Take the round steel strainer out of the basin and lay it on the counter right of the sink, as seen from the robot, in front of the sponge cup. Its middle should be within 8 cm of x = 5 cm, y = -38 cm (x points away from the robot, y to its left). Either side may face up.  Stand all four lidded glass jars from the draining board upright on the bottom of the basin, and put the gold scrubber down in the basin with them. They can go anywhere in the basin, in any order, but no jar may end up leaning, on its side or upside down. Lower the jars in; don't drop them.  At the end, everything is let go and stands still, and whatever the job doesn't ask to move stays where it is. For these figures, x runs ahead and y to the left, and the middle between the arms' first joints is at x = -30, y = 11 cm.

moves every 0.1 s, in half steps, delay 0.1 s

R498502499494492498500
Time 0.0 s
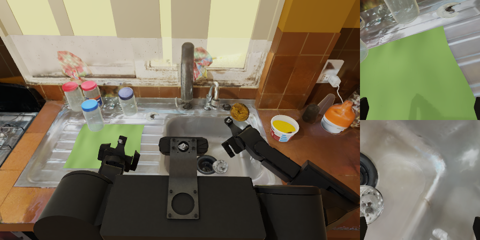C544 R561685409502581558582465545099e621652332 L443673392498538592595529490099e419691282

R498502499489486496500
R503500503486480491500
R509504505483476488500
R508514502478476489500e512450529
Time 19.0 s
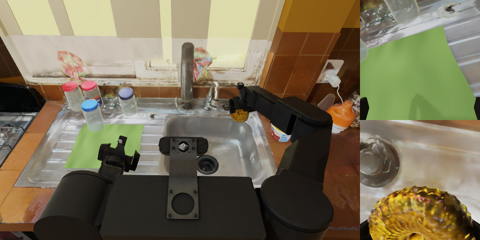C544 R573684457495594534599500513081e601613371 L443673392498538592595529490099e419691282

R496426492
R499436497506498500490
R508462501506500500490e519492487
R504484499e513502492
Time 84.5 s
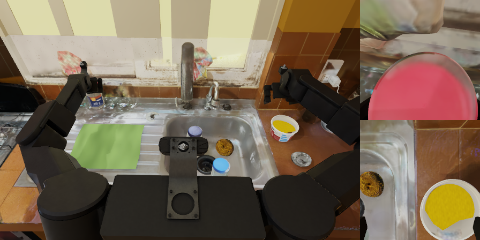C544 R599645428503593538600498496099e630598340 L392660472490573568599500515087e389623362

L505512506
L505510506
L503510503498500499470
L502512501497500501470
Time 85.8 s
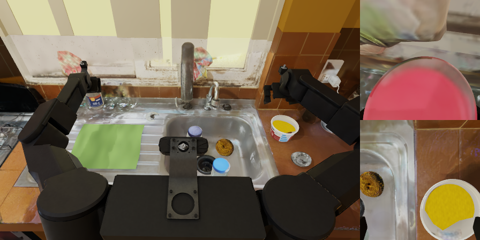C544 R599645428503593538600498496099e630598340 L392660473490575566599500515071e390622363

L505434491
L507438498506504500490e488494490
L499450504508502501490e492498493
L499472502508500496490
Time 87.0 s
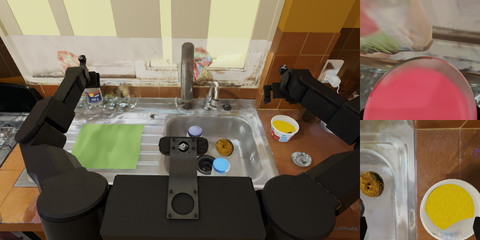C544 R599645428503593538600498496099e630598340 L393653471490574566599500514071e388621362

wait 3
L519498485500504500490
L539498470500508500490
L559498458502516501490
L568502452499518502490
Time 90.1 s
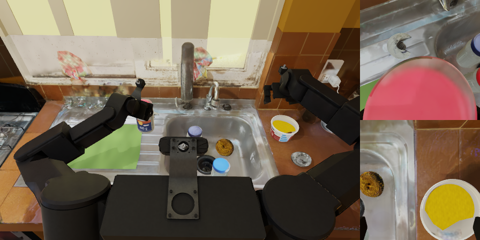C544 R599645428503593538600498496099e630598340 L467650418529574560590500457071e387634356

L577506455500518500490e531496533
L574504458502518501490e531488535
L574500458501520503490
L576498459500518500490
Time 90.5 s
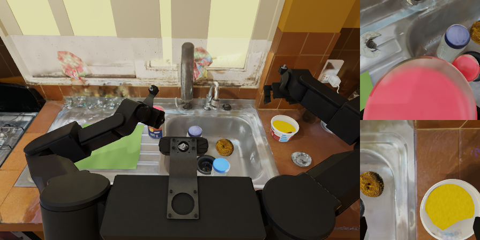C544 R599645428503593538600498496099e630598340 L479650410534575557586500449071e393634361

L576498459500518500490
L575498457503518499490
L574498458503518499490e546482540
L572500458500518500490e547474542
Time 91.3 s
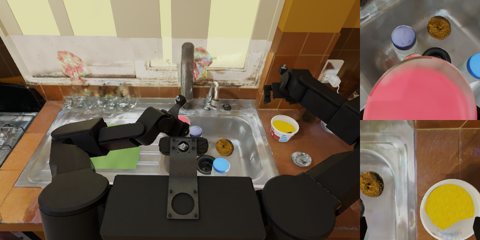C544 R599645428503593538600498496099e630598340 L504651395546574549573500432071e409633373

L562528463500526500490e535504515
L558544464497528501490e527510508
L543560472499530504490
L539562483499532502490
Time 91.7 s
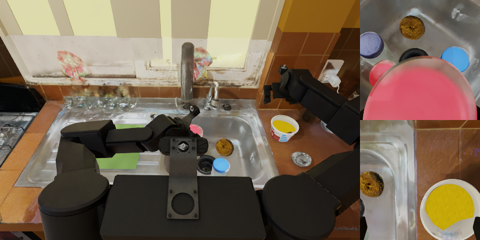C544 R599645428503593538600498496099e630598340 L515655387557572540556501417071e413635375

L522582490494530505490
L510586501496528505490
L494586513496524505490
L491588514496524507490
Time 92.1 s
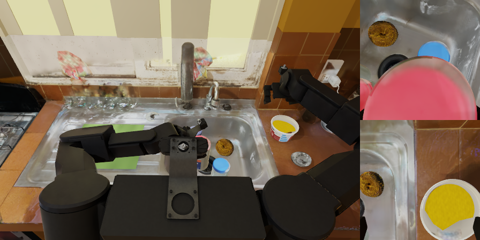C544 R599645428503593538600498496099e630598340 L520667383566572523533500405071e411638372

L491588514498524506490e490520486
L494590513496524505490e497522489
L494592513496524505490
L493590517498524508490
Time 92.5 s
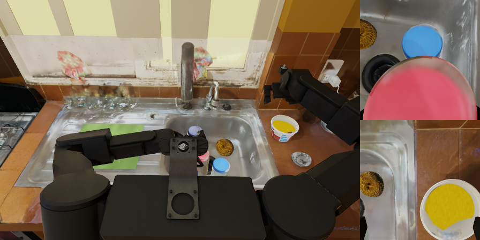C544 R599645428503593538600498496099e630598340 L520681382570572507510500401071e409641370

L492584518498522508490
L494570519500516506490
L501554515501514504490
L506532508501508503490
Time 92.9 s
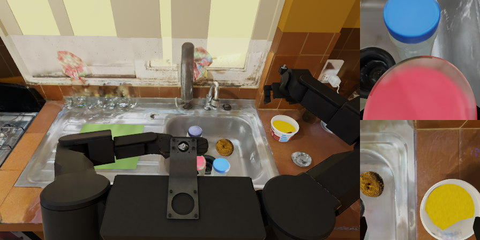C544 R599645428503593538600498496099e630598340 L518693383568573497497499400071e410641371

L505528510501502503490e516514503
L507526504499504502490
L507530504
L508530501499502502490
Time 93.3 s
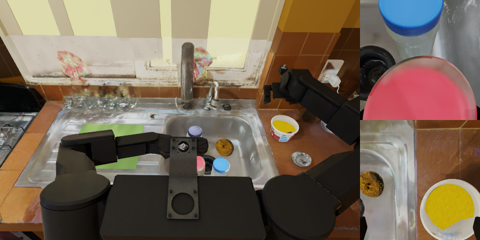C544 R599645428503593538600498496099e630598340 L518697385568573496493500400071e412642371

L505530497499504502490
L506530495
L506530495
L506530494497504501490
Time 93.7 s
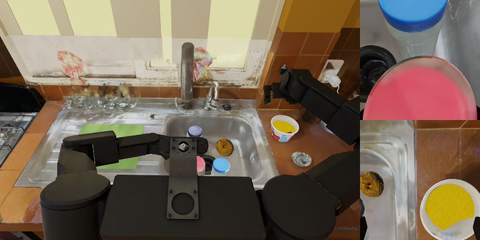C544 R599645428503593538600498496099e630598340 L518700385568573495492501400071e413643371

L506522494
L505518497
L505514497
L505514497
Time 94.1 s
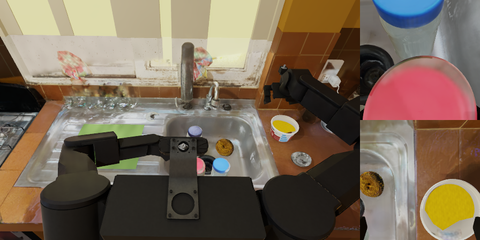C544 R599645428503593538600498496099e630598340 L518701385568573494491500400071e414643371

L505514497
L505514497
L503512499
L499512497
L497512497
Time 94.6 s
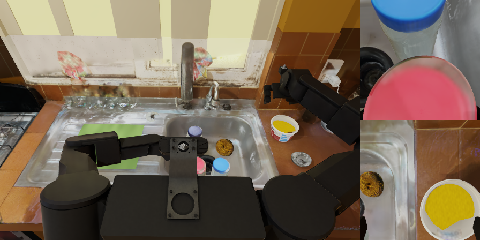C544 R599645428503593538600498496099e630598340 L519701385569573493490501401071e414644372

L497512497
L497510497499500504519
L499508497499500504519
L499502497499500502515
L503488499
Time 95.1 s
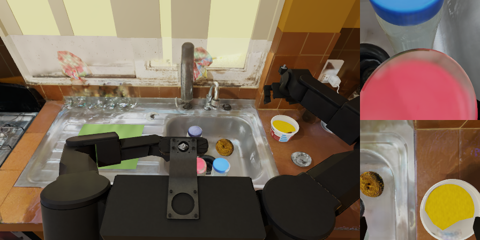C544 R599645428503593538600498496099e630598340 L519703384567574493490500400087e415644372

L502462501
L500438500
L499404502
L493378510506500495500
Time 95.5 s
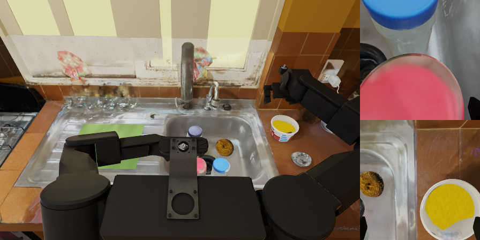C544 R599645428503593538600498496099e630598340 L519697383566575491490496401087e413641372

L480370502506500494500
L473372487506502494500e449458488
L466386476506502495500e447464481
L471390474504502493500
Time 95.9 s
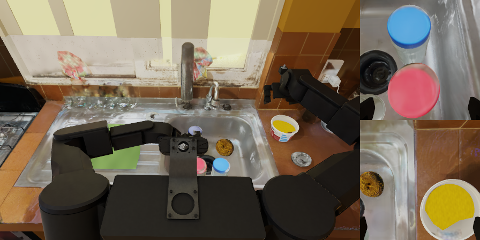C544 R599645428503593538600498496099e630598340 L514676383567574493492497400088e407634372

L481430481505504497500
L491460495506502495500
L497484497
L497486497
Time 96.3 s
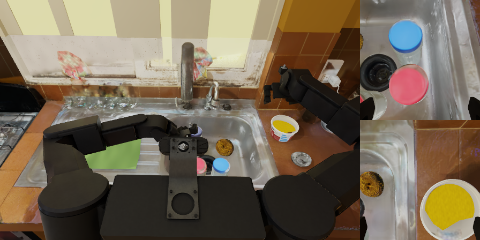C544 R599645428503593538600498496099e630598340 L512669381568573493491499400088e403630370

L497488497
L495488496
L497490497
L498492499
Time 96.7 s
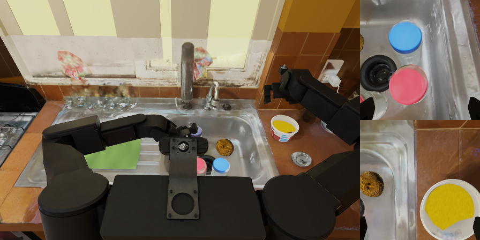C544 R599645428503593538600498496099e630598340 L511668381568573493491499400088e402630370

L501494498
hold
hold
hold
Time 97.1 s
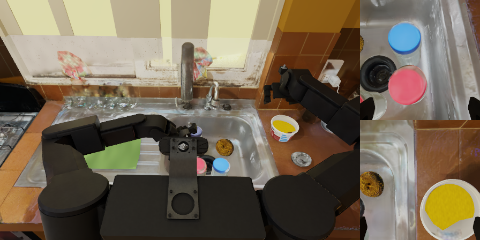C544 R599645428503593538600498496099e630598340 L511668380568573493491499400088e402630370

hold
hold
hold
hold
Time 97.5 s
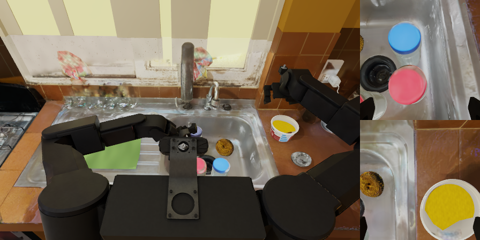C544 R599645428503593538600498496099e630598340 L511668380568573493491499400088e402630370

hold
hold
hold
hold
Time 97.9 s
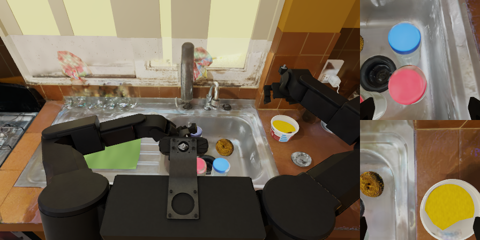C544 R599645428503593538600498496099e630598340 L511668380568573493491499400088e402630370

hold
hold
hold
hold
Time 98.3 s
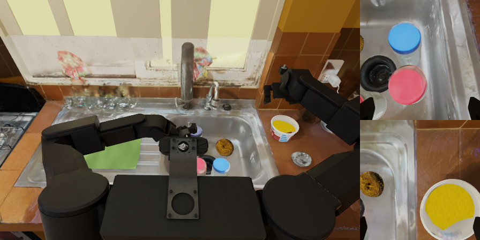C544 R599645428503593538600498496099e630598340 L511668380568573493491499400088e402630370

done
